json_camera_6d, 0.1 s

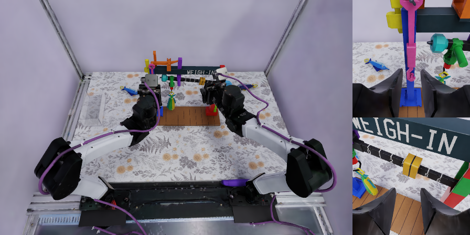R 129 -126 875, -38 -70 61, 93 -30 23, 37. L -100 -120 834, -1 -83 56, 100 1 3, 27. Camera 899, 2 -57 -82
{"right": {"position": [0.129, -0.126, 0.875], "rotation": [-0.023, -0.651, -0.759, 0.925, -0.301, 0.231], "gripper": 0.037}, "left": {"position": [-0.100, -0.120, 0.834], "rotation": [0.030, -0.556, -0.830, 1.000, 0.009, 0.030], "gripper": 0.027}}

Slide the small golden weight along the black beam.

{"right": {"position": [0.128, -0.127, 0.873], "rotation": [-0.017, -0.644, -0.765, 0.925, -0.301, 0.233], "gripper": 0.036}, "left": {"position": [-0.100, -0.120, 0.834], "rotation": [0.031, -0.558, -0.829, 0.999, 0.010, 0.031], "gripper": 0.027}}
